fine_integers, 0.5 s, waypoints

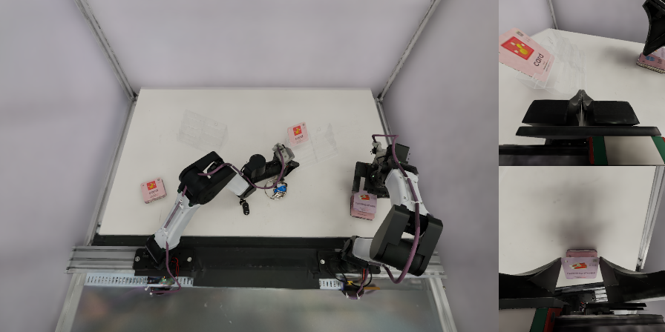R 234 -390 57, 36 -5 -93, -19 -98 -2, 78. L 354 -153 41, 42 -90 -7, -91 -42 -2, 0. Camera -179 11 941, 50 2 -87, 2 -100 -1
23379,-39021,5658,30624,-2922,5724,7778,35435,-15316,4096,15806,-10309,14925,0

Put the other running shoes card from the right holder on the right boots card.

22680,-39193,4537,30710,-2956,4811,7275,35209,-14949,2364,16377,-10423,14387,0
